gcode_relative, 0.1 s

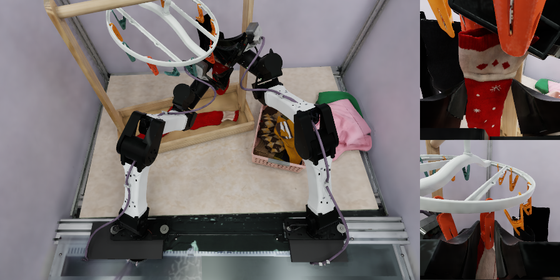R 514 30 378, 35 81 47, 91 -42 4, 22. L 524 3 276, 68 -62 40, -68 -74 1, 72. Camera -158 16 955, 48 4 -88, 0 -100 -4

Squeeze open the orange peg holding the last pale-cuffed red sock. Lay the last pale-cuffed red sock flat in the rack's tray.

T1 G91 G1 X0.0 Y0.0 Z0.0 A0.0 B0.0 C0.0 S17.0
T2 G91 G1 X-0.9 Y-0.3 Z0.2 A0.1 B0.0 C-0.2 S62.2
